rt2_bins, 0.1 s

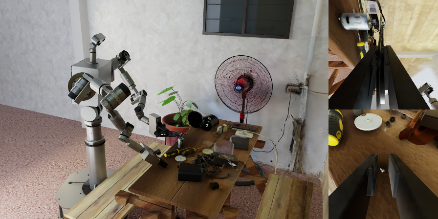R 453 -392 18, 67 35 -66, 47 -88 1, 17. L 434 -114 95, 67 -74 0, 0 0 100, 7. Camera 617 -1835 875, -10 93 -34, 99 11 0

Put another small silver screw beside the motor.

0 128 128 128 128 128 128 191 128 128 128 128 128 128 253
